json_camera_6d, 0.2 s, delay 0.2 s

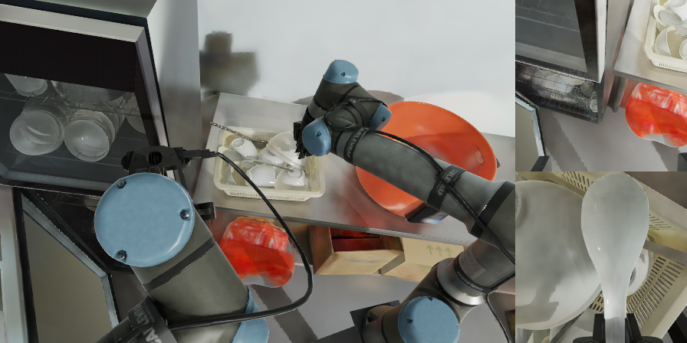R 137 -58 952, -20 59 78, 47 76 -46, 16. L -156 80 538, -20 12 97, 97 -11 22, 88. Camera 932, 11 -57 -82
{"right": {"position": [0.137, -0.058, 0.952], "rotation": [0.861, -0.275, 0.427, 0.468, 0.757, -0.456], "gripper": 0.016}, "left": {"position": [-0.156, 0.080, 0.538], "rotation": [-0.136, -0.986, 0.097, 0.970, -0.113, 0.216], "gripper": 0.088}}

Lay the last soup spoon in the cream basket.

{"right": {"position": [-0.012, -0.114, 0.945], "rotation": [0.879, -0.134, 0.457, 0.389, 0.756, -0.526], "gripper": 0.000}, "left": {"position": [-0.156, 0.080, 0.538], "rotation": [-0.136, -0.986, 0.097, 0.970, -0.113, 0.216], "gripper": 0.088}}
